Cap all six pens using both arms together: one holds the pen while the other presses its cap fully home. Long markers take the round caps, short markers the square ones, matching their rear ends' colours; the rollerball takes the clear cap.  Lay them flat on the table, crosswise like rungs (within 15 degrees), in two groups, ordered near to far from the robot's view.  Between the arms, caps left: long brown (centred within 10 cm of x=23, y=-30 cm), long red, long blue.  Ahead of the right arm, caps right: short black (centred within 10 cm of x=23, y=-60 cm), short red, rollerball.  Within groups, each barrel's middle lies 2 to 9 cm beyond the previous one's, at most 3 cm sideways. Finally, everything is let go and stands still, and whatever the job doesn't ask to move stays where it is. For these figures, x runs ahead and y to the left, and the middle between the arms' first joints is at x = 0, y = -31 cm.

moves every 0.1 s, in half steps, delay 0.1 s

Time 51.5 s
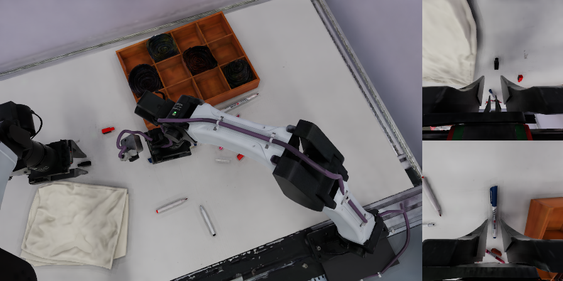C574 R473686297463592485465501594032 L415679286501600498481502598039

hold
hold
hold
R497488500
R497474500
R500454497501504498500
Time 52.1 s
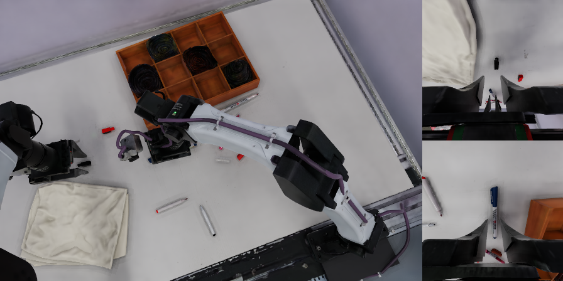C574 R473685297463592485465502594032 L415679286502600498481502598039

R505438494500508497500
R515442478498520493500
R524454463497532488500
R535472446495544481500
R544494433494552475500
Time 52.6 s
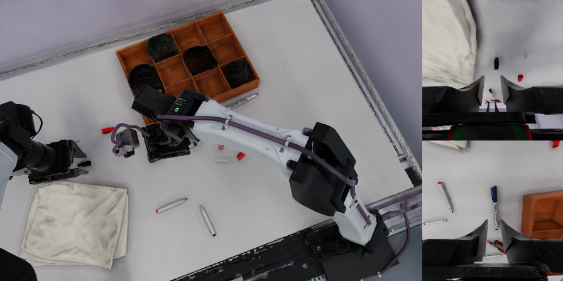C574 R474675295460591487472501596032 L415679286502600498481502598039

R551510430493556471500
R551514436494560469500
R545510444497562472500
R547508445498562473500
R548508443498562473500 L493502505
